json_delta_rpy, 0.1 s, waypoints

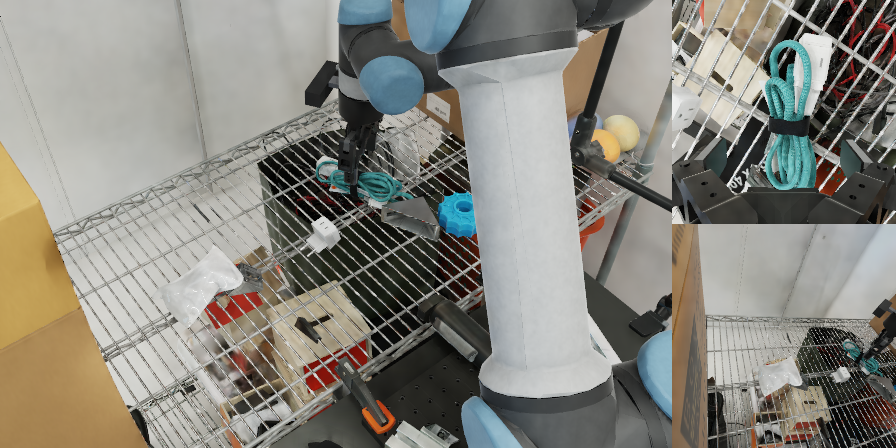R 630 -151 85, 0 0 -100, 47 -88 0, 85. Camera -61 483 897, 53 -45 -72, -65 -76 0

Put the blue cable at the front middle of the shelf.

{"arm": {"position": {"x": 2.9, "y": -1.2, "z": -2.1}, "rotation": {"roll": 0.0, "pitch": 0.0, "yaw": -0.5}, "grip": 0.73}}
